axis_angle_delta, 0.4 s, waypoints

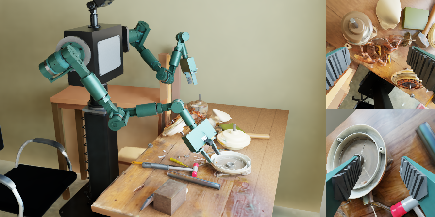R 652 -183 103, 60 1 -80, -43 -84 -33, 54. L 363 474 259, 30 0 -95, 61 -77 19, 80. Camera 943 -1675 890, -32 88 -34, 94 34 0

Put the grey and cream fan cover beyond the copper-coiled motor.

right position: 3.4 -0.2 -5.6; rotation: -0.72 -0.68 0.17 0.6; gripper: 5.3
left position: 0.0 0.0 0.0; rotation: 0.25 -0.31 0.92 0.1
